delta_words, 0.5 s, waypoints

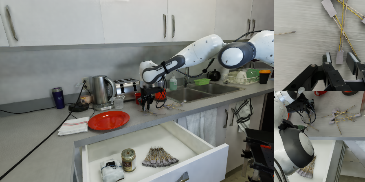R 42 366 908, -4 100 5, -88 -1 -47, 34. Camera 383, -2 24 97, 100 7 0

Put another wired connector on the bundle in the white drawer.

R left 4 down 3 away 2 tipaway 1 tipleft 1 close 34
